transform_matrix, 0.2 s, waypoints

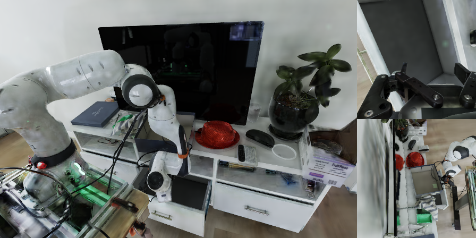R 324 -221 315, 51 22 -83, 85 -21 47, 87. Camera -185 -631 1190, 72 43 -55, 48 -88 -7
matrix: 0.069 0.855 0.514 0.324 0.952 -0.210 0.223 -0.221 0.298 0.474 -0.828 0.315; gripper: 0.087

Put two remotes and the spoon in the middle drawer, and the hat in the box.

matrix: 0.284 0.637 0.716 0.377 0.688 -0.656 0.311 -0.187 0.668 0.405 -0.625 0.323
